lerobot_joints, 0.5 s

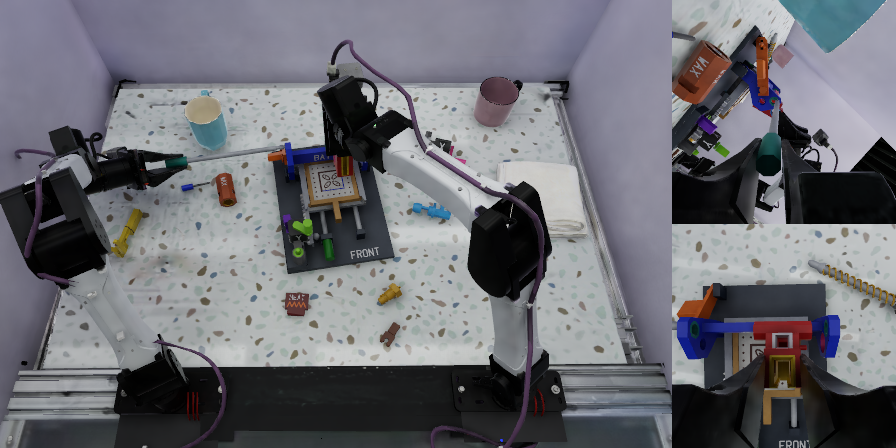R joints 39 116 103 -31 22 21, 450 -8 169, 75 13 -65, 16 -99 -2, 32. L joints 26 119 78 -29 67 -60, 429 327 123, 52 -77 -36, 67 12 73, 18. Camera -168 10 949, 48 0 -88, -1 -100 0
{"right_j1.pos": 38.7, "right_j2.pos": 115.8, "right_j3.pos": 103.5, "right_j4.pos": -31.3, "right_j5.pos": 22.0, "right_j6.pos": 20.6, "right_grip.pos": 37, "left_j1.pos": 25.7, "left_j2.pos": 119.0, "left_j3.pos": 78.5, "left_j4.pos": -29.0, "left_j5.pos": 67.4, "left_j6.pos": -60.4, "left_grip.pos": 21}

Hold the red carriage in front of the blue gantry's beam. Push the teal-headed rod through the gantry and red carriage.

{"right_j1.pos": 38.7, "right_j2.pos": 115.8, "right_j3.pos": 103.3, "right_j4.pos": -31.3, "right_j5.pos": 22.0, "right_j6.pos": 20.6, "right_grip.pos": 0, "left_j1.pos": 28.2, "left_j2.pos": 123.9, "left_j3.pos": 88.1, "left_j4.pos": -45.3, "left_j5.pos": 66.9, "left_j6.pos": -50.8, "left_grip.pos": 0}
